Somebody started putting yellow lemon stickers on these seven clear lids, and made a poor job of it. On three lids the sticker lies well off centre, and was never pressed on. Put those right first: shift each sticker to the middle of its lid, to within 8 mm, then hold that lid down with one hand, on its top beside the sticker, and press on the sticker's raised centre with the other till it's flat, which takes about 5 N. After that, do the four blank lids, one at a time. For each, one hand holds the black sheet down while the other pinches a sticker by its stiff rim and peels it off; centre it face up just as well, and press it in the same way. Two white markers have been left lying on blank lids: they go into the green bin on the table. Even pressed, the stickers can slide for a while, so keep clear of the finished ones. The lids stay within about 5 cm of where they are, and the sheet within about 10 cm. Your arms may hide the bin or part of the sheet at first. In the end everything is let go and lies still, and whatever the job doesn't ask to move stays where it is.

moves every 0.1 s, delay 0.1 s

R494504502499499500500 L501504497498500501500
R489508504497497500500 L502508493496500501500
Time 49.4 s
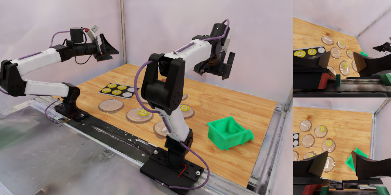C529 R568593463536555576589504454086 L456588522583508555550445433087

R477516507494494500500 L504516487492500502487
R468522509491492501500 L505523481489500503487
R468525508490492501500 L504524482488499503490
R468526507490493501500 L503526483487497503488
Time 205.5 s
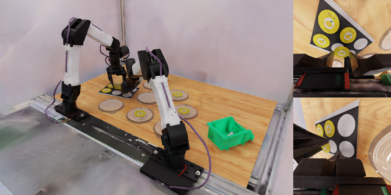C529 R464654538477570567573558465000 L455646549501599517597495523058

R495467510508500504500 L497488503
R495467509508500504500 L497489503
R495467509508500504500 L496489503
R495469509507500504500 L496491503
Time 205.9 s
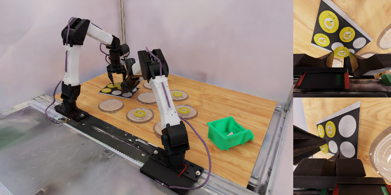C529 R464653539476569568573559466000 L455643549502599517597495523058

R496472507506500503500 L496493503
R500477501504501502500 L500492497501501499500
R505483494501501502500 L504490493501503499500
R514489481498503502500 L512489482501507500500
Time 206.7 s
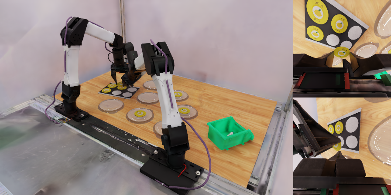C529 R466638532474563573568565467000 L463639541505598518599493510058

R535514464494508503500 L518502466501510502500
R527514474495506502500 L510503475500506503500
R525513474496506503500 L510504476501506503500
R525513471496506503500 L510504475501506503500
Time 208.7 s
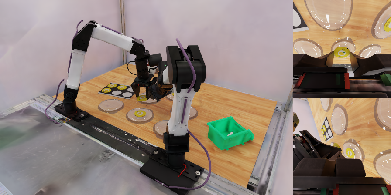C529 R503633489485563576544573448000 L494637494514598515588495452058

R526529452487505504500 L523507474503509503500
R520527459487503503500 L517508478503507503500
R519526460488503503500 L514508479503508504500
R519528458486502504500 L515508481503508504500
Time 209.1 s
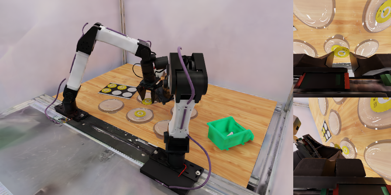C529 R510632481487563577538575445000 L500637486515598514583495444058

R525531449485503504500 L522507476503510503500
R518528458486502503500 L516509480503509503500
R515528457486501503500 L513509479504510504500
R514530455485500504500 L514508480504510505500
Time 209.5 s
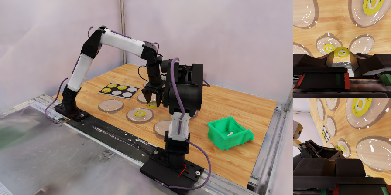C529 R518632472491563577531575442000 L507637477517598513577495437058

R519532447484501506500 L521508475504512504500
R514529456486500505500 L515510481504510504500
R509528455486498506500 L511513481504510505500
R507529453486497508500 L512513481504510505500
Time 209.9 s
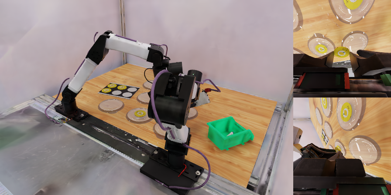C529 R527632463495565576526574438000 L514637468518598511570495428058

R512529447485499509500 L520512477504512504500
R507526456487499508500 L514513482504510504500
R498525460488496509500 L507520485504509505500
R495524463489494510500 L502523491504507506500
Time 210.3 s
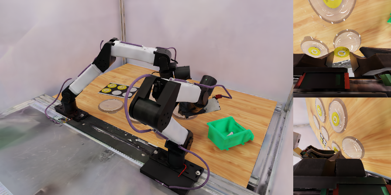C529 R536634454500568574520572434000 L520638460520597510563495422058

R497522464490496511500 L506524493504506505500
R499520467491497511500 L508524493504506503500
R493516473492495510500 L505523494504505503500
R490513479493494510500 L502519496503505503500
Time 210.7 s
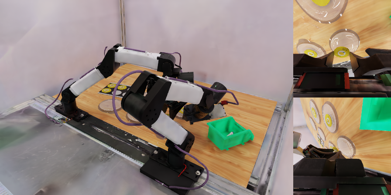C529 R539637446500571570517569430000 L522642456518598510557498418058

R490510483495494509500 L503517499503503502500
R491508486496495509500 L503517501503502502500
R492509486497496509500 L502518502503502502500
R492509487497497509500 L502519501503502502500
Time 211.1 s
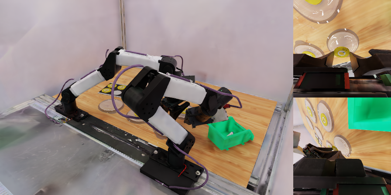C529 R541639442498573568517567428000 L523645454518598510555499416058

R492509487497497509500 L502519501503502502500
R490508490497497509500 L503518501503502502500
R488507492497497510500 L503516502503501501500
R487505494498497510500 L502513503
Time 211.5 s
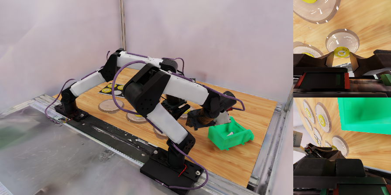C529 R542640439499574567517567427000 L523647453517598510554500416058

R487505495498497510500 L501511504
R488504496498497510500 L501511504
R488504496498497510500 L501511504
R489504497498498508500 L501510504
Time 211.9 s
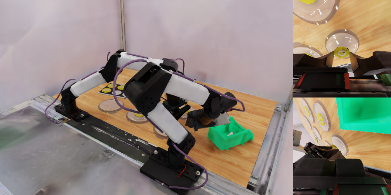C529 R541641439496574567516566427000 L524648453517598510553500415058

R492502497499499505500 L500510503
R495500499 L500507502
R497500499 L500503501
L499502501
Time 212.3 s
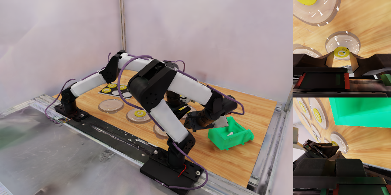C529 R539641438490575565513566426000 L524650454517598512553502415058

L498502500
L498501500
hold
hold
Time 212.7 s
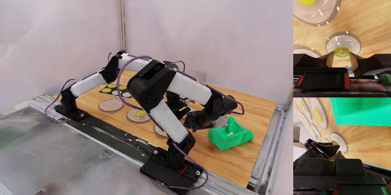C529 R539641438490575566513566426000 L524651454516598513553502415058

hold
L502498497499501499500
L504498495499501498500
L504498495
L504498496
L503498497
L503498499
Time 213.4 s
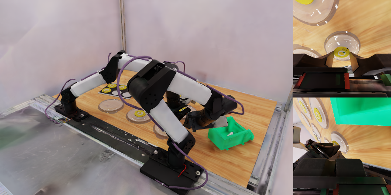C529 R539641438490575566513566426000 L524651453517598513552502415058

L503498499
L502498499
L502498499
L502499499
L502498499
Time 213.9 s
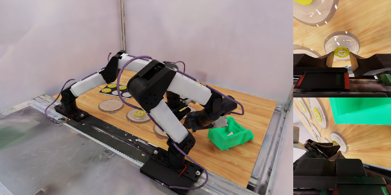C529 R538641438490575566513566426000 L524650453517598512552501415058

hold
hold
hold
hold
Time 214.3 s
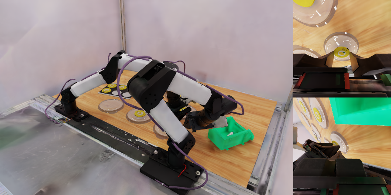C529 R539641438490575566513566426000 L525650453518598512552501415058

hold
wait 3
L499500500499500500514
L499500501500500500514
L499500501500500500512
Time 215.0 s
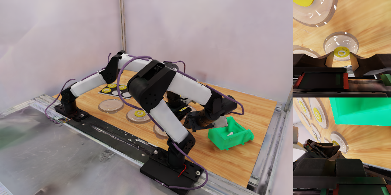C529 R539641438490575566513566426000 L525650453518598512552500415065

hold
hold
hold
hold
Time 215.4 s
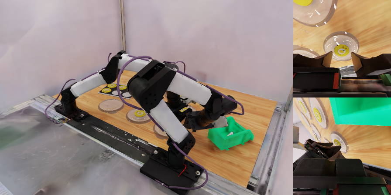C529 R539641438490575566513566426000 L525651453518598512552501415071

L502489500499500497500
L504480500499500495500
L505475499499500494500
L506469499498500493500
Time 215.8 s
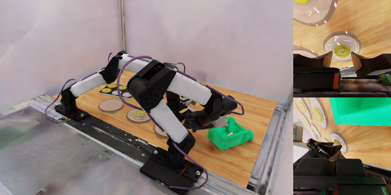C529 R539641438490575566513566426000 L524652453517598512552501415071

L506472499498500494500
L505477499499500495500
L504483500499500496500
L504485500499499497500
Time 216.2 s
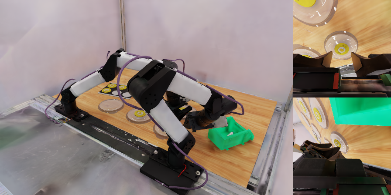C529 R539641438490575566513566426000 L525648453520597511552499415071

L504485500499499497500
L504485500499499497500
R499503506502500498500 L503487500499499497494
R498505512504500496500 L501491501500499499494
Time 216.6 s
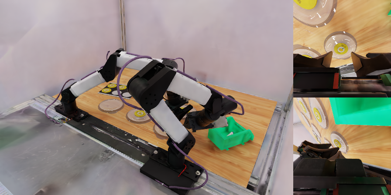C529 R539641438490575566513567426000 L526646452521597511552498415070

R495509521507500493500 L500494501500499500487
R495509528509500490500 L500498501500500501487
R498509532511501489500 L500504502500499502487
R503507534512503489500 L499511503501499504487
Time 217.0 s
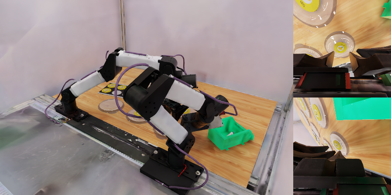C529 R535646442492572569519569430000 L526643452523597510552496415055

R509501528510504491500 L499515502501499504487
R511496520507505494500 L499521502501500505487
R513492514505504495500 L496528502501500507487
R509494509504503497500 L496529502501500507487
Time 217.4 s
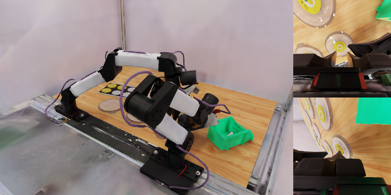C529 R534648448498567574523572435000 L527640452525596510552495415038

R504501504500501500500 L497526501501500506487
R500506501497500503500 L498523501501500505487
R496514497493500507500 L498522501501500505487
R493518494491500509500 L498523501501500505487
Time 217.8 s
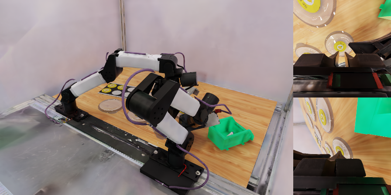C529 R535649448498568573521572434000 L527641452524597510552496415020

R492518493491500509500 L497522502501500505490
R487520489489500512500 L497515502501500504492
R482520486488500514500 L499505501500499501494
R481521483487501514500 L500499501500499500495
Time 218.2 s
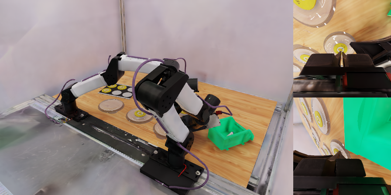C529 R537651449498570572522570432000 L526647452519598511552499415002

R478521479486501514500 L501498501
R477523476485502514500 L501498501
R475524473483502515500 L501498501
R475526471482502515500 L501498501500500499504
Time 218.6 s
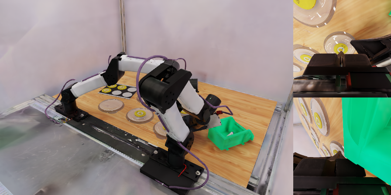C529 R538652450499570571522570432000 L526647452519598511552499415000

R475528469481503515500
R474528469481503515500
R473526470482503516500
R472525471482503516500
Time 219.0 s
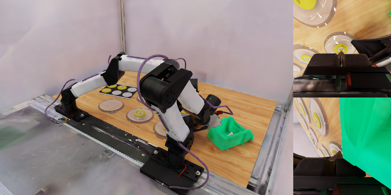C529 R539653449500571570524568431000 L526647453519598511552500415000

R472525471483503517500 L501498499
R472525471483504517500 L501496499
R472524471483504517500 L502495499
R472524471483504517500 L502494499
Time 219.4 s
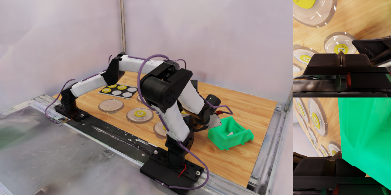C529 R539653449500572570524568430000 L526648453518598511552500415000

R471524471483504517500 L502492499
R472524471483504517500 L502492499
R471524471483504517500 L501493499
R472524471484504517500 L501497500
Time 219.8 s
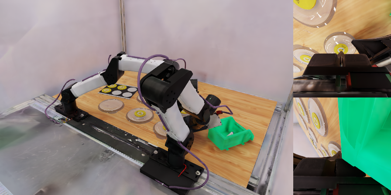C529 R539653449500572570524567430000 L526647453519598511552499415000

R471524471484504517500
R472524471484504517500
R471524471483504517500
R471524471483504518500
R471524471484504517500
R472523471484504517500
R471523471484504518500
R471524471484504518500
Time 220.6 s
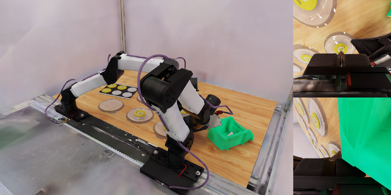C529 R539653449500572570524567430000 L526646452520597511552498415000

R471524471484504517500 L499503500
R472524471483504517500 L498503500
R472524471483504517500 L498503500
R472524471483504517500 L498504501
R471523472484504517500 L498503501
R471523471484504518500 L498503501
R471523471484504518500 L498503500
R472523471484504517500 L499508503501500503500
R472524471483504517500 L499513505501500504500
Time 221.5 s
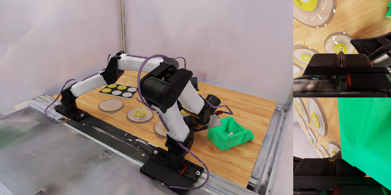C529 R539653449500572569524567430000 L527646452521597510552498415000

R472524471483504517500 L498518505501500505500
R472524471483504517500 L495523505502500506500
R471523471484504518500 L494522505502500506500
R471523471484504518500 L495521504502500505500
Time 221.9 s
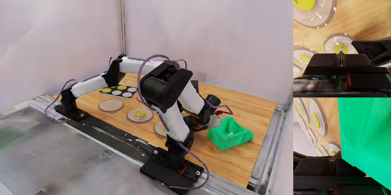C529 R539653449500572569524567430000 L526649453518598511552500415000

R471523471484504517500 L495517504501500504500
R471524471483504517500 L496514504501500504500
R472524471483504517500 L497511503501500503500
R471524471484504518500 L500506503
